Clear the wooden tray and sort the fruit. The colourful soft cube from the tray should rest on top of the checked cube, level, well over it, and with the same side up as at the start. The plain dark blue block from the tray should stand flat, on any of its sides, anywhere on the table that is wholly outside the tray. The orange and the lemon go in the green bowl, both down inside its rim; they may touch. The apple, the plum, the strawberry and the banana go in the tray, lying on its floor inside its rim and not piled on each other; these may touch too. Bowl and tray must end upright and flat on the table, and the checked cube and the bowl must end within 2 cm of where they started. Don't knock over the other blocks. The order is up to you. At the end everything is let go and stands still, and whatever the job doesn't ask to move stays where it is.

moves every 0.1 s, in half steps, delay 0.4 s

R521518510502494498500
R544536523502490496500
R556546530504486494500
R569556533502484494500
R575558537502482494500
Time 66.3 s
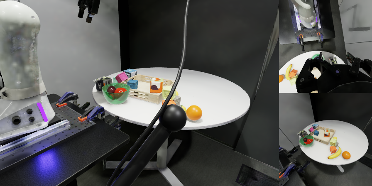C523 R436508469463593496440479577084e386427380

R581560538503480492500
R566546531504484494500
R566546531504484494500
R571546533504482494500
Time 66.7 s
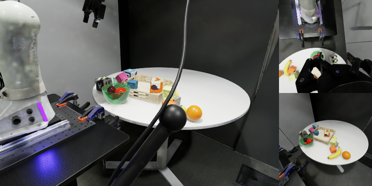C523 R442514472466594496436480574084e389425385

R577550536503480492500
R566542531502484494500
R567546533502484494500
R571550535503482492500
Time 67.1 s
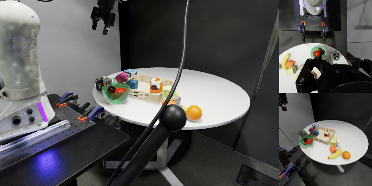C523 R451522477469595495430480569084e396424393

R579554536503480492500
R566546529502484494500
R568548531502484494500
R573550533503482492500
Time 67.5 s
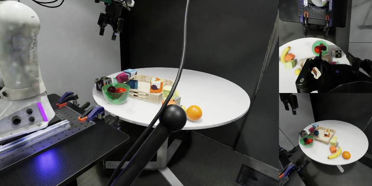C523 R459529482472596495425482563084e403424400

R579554536503480492500
R566546529503484492500
R570548531502484494500
R575550533503482492500
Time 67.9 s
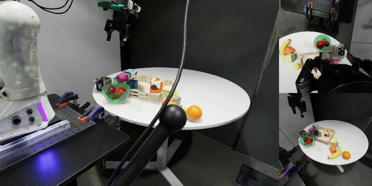C523 R468536487476597495420483557084e410425407

R581554536503480492500
R568546527502484494500
R570550529502484494500
R574552531503482492500
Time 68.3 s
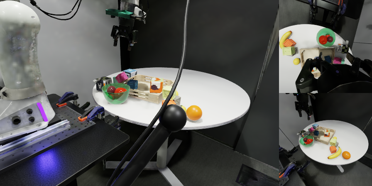C523 R476543491480598495415485551084e416427415

R583556536503480490500
R568548529501484492500
R570550529502484494500
R575552533503482492500
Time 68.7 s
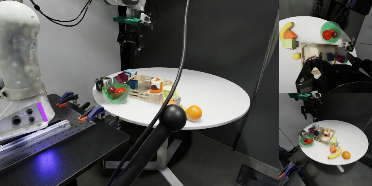C523 R485550496483598495412487545084e422431422

R583556536503480492500
R570548529503484492500
R570552529504484494500
R575554533503482492500
